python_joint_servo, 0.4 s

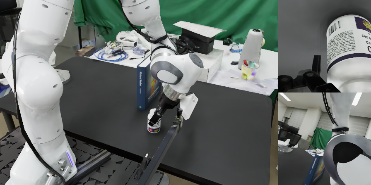R joints -27 27 -7 -132 38 137 -157, 397 -197 54, 1 43 -90, -100 -1 -1, 63. Camera -397 -517 717, 76 38 -52, 44 -90 0
arm.servo_j([-0.467, 0.465, -0.122, -2.301, 0.660, 2.383, -2.746])
arm.gripper.move(0.063)

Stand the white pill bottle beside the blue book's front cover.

arm.servo_j([-0.476, 0.479, -0.112, -2.284, 0.625, 2.383, -2.724])
arm.gripper.move(0.016)
